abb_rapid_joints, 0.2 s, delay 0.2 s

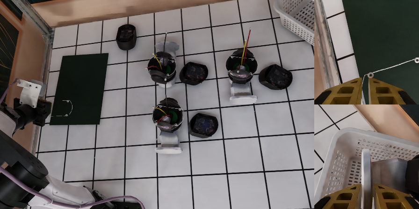R joints -4 141 148 -64 -29 -57, 588 -278 180, 51 43 -74, 80 -56 22, 11. L joints 50 99 59 -24 31 58, 315 541 71, 64 -4 -77, -23 -96 -14, 4. Camera -10 -20 877, 36 22 -91, 8 -98 -20
T_ROB_R: MoveAbsJ [-4.5,141.3,148.3,-64.3,-28.5,-56.7], vmax, fine, tool0;
T_ROB_R: g_MoveTo 11.1;
T_ROB_L: MoveAbsJ [49.8,98.8,59.0,-23.7,30.8,57.7], vmax, fine, tool0;
T_ROB_L: g_MoveTo 4.0;

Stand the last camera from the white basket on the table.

T_ROB_R: MoveAbsJ [-4.8,139.1,149.2,-63.0,-29.4,-56.6], vmax, fine, tool0;
T_ROB_R: g_MoveTo 0.0;
T_ROB_L: MoveAbsJ [49.8,98.8,59.0,-23.6,30.8,57.7], vmax, fine, tool0;
T_ROB_L: g_MoveTo 0.0;
